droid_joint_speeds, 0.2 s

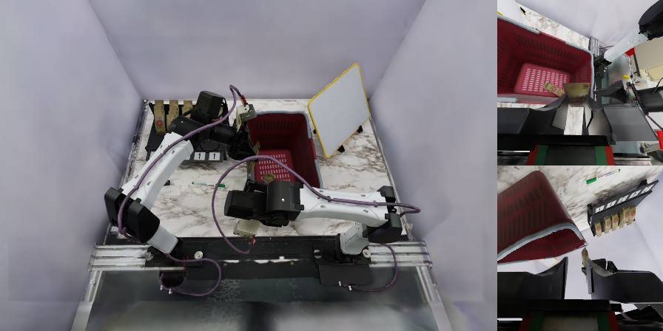R joints 85 93 96 -76 35 -86, 159 11 278, 59 19 -79, 16 93 34, 36. L joints -29 89 90 -45 58 12, 246 14 312, -7 -93 -37, -91 -10 41, 31. Camera -170 39 957, 50 -1 -87, -1 -100 0

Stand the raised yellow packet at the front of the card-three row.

[-0.22, -0.14, 0.12, -0.02, -0.32, 1.38, 0.44, 0.40, -0.17, -0.17, 0.17, -0.62, -0.22, 0.71]
